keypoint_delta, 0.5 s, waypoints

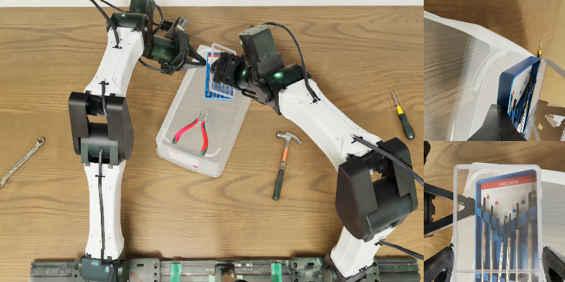R 38 749 431, -43 74 51, 86 52 -3, 69. L -23 784 479, 84 53 3, 53 -85 2, 0. Camera 898, 0 95 32, 100 0 0

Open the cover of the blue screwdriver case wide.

R534518495466438493418475492 L468497484504494489505494490
